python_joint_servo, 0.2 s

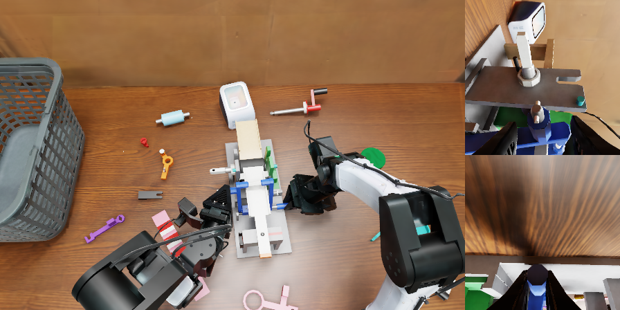R joints 10 110 64 -41 -29 95, 319 -110 33, -3 48 -87, -100 -8 -1, 14. L joints -41 102 13 82 -23 -96, 315 55 125, 94 -32 -13, 14 1 99, 43. Camera 20 36 866, 48 0 -88, -2 -100 -1
right.servo_j([0.178, 1.915, 1.109, -0.720, -0.509, 1.662])
right.gripper.move(0.014)
left.servo_j([-0.720, 1.788, 0.220, 1.426, -0.401, -1.680])
left.gripper.move(0.043)

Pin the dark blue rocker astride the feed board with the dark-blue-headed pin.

right.servo_j([0.222, 1.917, 1.122, -0.710, -0.570, 1.696])
right.gripper.move(0.000)
left.servo_j([-0.724, 1.787, 0.220, 1.425, -0.400, -1.680])
left.gripper.move(0.044)
